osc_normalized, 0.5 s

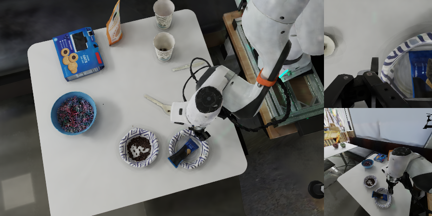R 425 188 85, 4 -2 -100, -39 92 -4, 59. Camera 590 391 1126, -7 -28 -96, -97 26 0

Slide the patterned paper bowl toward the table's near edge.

[0.051, 0.182, 0.001, 0.019, 0.008, 0.056, -0.33]
